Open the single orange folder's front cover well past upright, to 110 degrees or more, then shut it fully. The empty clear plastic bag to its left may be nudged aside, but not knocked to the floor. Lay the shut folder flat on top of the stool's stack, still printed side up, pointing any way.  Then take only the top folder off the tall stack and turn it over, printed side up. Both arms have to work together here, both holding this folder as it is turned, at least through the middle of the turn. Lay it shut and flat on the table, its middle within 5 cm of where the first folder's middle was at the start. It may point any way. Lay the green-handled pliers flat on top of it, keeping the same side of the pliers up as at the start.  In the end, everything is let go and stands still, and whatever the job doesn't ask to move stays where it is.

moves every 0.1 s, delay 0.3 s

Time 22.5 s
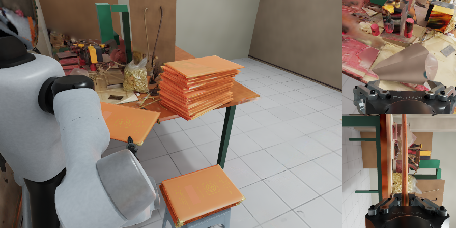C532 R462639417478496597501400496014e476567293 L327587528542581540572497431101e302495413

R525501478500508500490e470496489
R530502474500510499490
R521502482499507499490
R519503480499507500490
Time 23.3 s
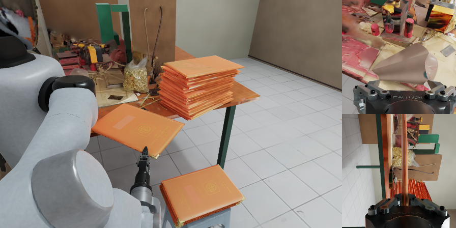C532 R480639400500496600500400496014e461561287 L327587528542581540572497431101e302495413

R521505474500508499490
R525507468499509500490e472507495
R517506478499506500490e472510495
R519507480500507499490
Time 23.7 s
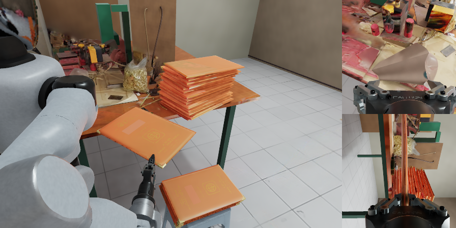C532 R488640391510496599499400496014e452562285 L327587528542581540572497431101e302495413

R522511477500509499490
R525514472499510500490
R517511481499506500490
R517514484500507500490e484520499
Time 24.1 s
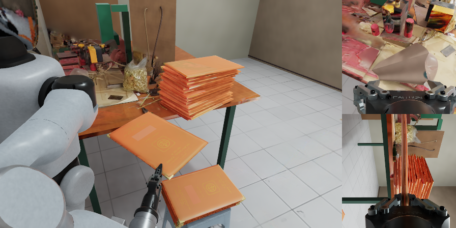C532 R495642381520496598499400496014e444565284 L327587528542581540572497431101e302495413

R522520484500509500490e481528499
R526524481500510500490
R518516487500506500490
R516520492500506500490
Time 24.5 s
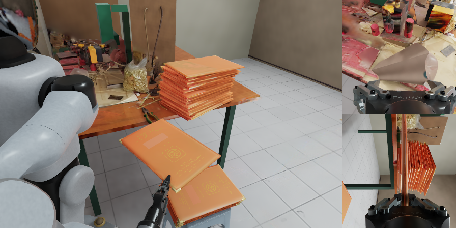C532 R504649372533497594499400497014e439571284 L327587528542581540572497431101e302495413

R519527495500507500490
R521532496500508500490
R515523496500506500490
R513524500500505500490
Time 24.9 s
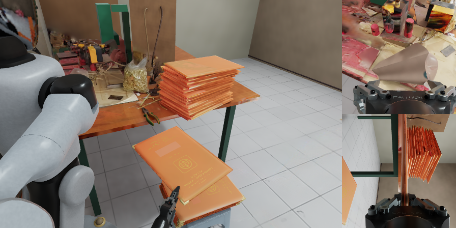C532 R511656369540497592499400497014e437579284 L327587528542581540572497431101e302495413

R514530503499506500490
R516534505499506500490
R511524503500504500490
R511525504500504500490
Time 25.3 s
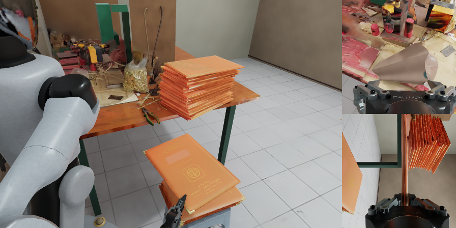C532 R517666368547497588498400497014e438590286 L327587528542581540572497431101e302495413

R512531506500505500490
R513535508500505500490
R510525505500503500490
R509526505499503500490
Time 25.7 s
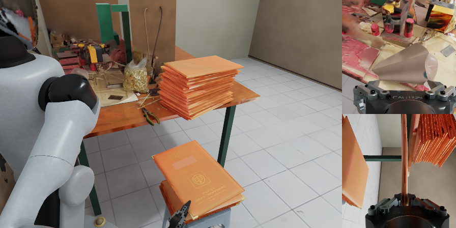C532 R521677370553497585498400497014e439601289 L327587528542581540572497431101e302495413

R510531507499503500490
R510536510500503500490
R508525506
R507526506
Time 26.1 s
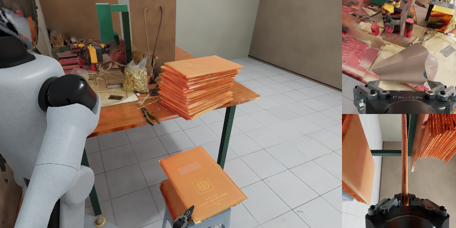C532 R525688373557497582498400498014e440612294 L327587528542581540572497431101e302495413

R508531508500502500490
R509536512
R506525508
R505526507499501501490
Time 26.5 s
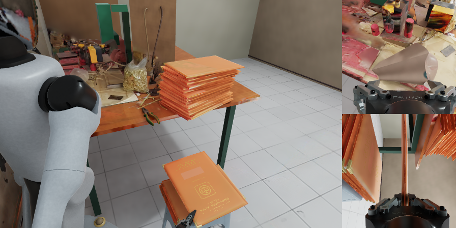C532 R528700376559496581497400497014e443622300 L327587528542581540572497431101e302495413

R506531509
R506531512
R504528507
R503527501
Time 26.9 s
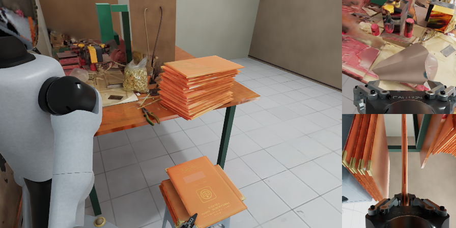C532 R531712381560497580498400497014e446633310 L327587528542581540572497431101e302495413

R502518499499501500514
R502508499499501500512
R501502499499500500509
R500503499
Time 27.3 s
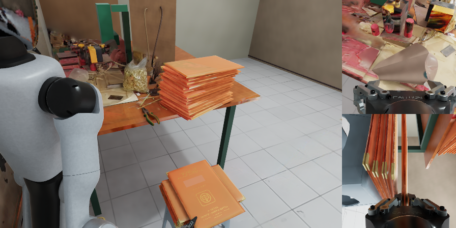C532 R532721383560496580498400497015e450640318 L327587528542581540572497431101e302495413

R500503499
R500503498
R500503498
R494502491
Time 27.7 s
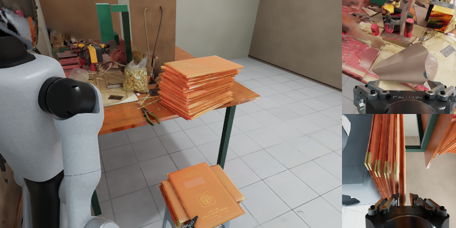C532 R532721383560496580498400497024e450641319 L327587528542581540572497431101e302495413

R488501484
R482498476500500500507
R481497475500500501507
R487498483500500501505
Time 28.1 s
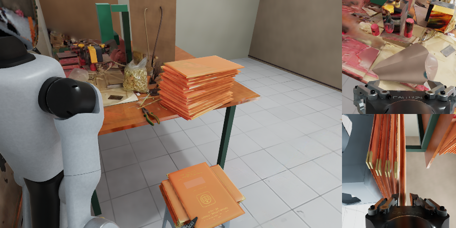C532 R531721380560496580497400497024e449640318 L327587528542581540572497431101e302495413

R492478491500500500508
R494458494500500500507
R495466494501500500505
R497486500
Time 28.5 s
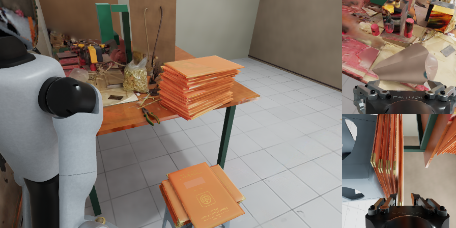C532 R525719374560497580498400498032e446637314 L327587528542581540572497431101e302495413

R499498503
hold
hold
R502481513499498501500
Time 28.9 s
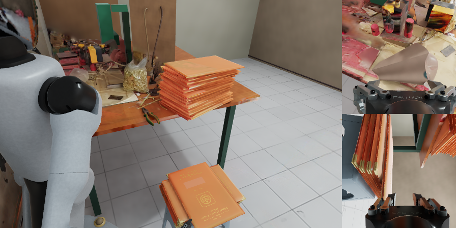C532 R524710372560497580498400498037e442628305 L327587528542581540572497431101e302495413

R505463526497497501500
R506448532498495500500
R504446534499495500500
R504447533498495500500
R503448533498495501500e510464482
